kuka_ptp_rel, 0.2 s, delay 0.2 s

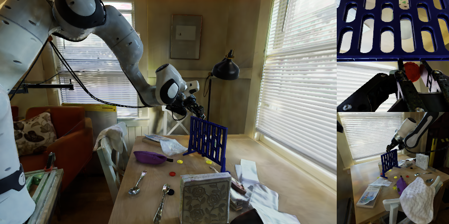R joints 27 32 -14 -110 -8 185 19, 765 199 267, 69 10 -71, -14 99 1, 29. Camera 271 -519 484, 38 90 -22, 92 -39 1

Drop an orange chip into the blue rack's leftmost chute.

PTP_REL {A1 0.05, A2 0.56, A3 -0.01, A4 0.30, A5 0.07, A6 0.22, A7 0.09}
GRIP(0.0)
